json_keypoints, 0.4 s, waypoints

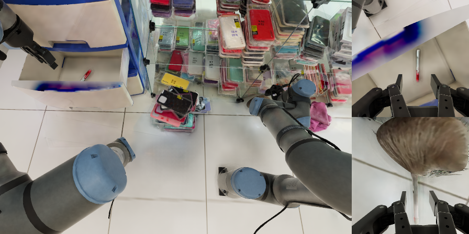R 356 -522 24, -1 0 -100, 41 -91 -1, 40. L 353 425 417, 0 -1 -100, 43 90 -1, 50. Camera -4 -40 945, 33 1 -94, 6 -100 1
{"right": {"points": [357.0, -522.8, 144.0, 344.0, -495.2, 24.2, 368.2, -549.6, 23.9]}, "left": {"points": [353.7, 425.4, 537.1, 368.5, 456.4, 416.9, 338.5, 393.0, 417.3]}}

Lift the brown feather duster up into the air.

{"right": {"points": [355.8, -519.6, 113.8, 342.4, -492.3, -6.1, 368.2, -546.2, -6.3]}, "left": {"points": [353.8, 425.6, 536.8, 368.7, 456.6, 416.6, 338.5, 393.1, 417.1]}}
